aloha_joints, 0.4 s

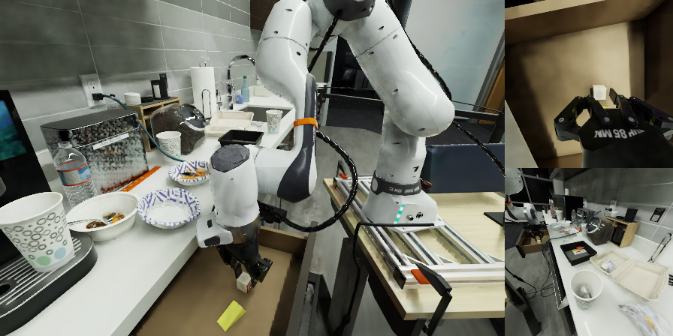R joints -17 36 38 -129 -50 144 2, 437 206 -118, -7 -10 -99, -85 53 0, 44. Camera 426 613 377, -1 -90 -43, -100 1 0
[-0.290, 0.633, 0.665, -2.259, -0.865, 2.506, 0.040, 0.50]

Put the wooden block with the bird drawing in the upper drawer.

[-0.534, 0.396, 0.882, -2.404, -0.659, 2.485, -0.094, 0.50]
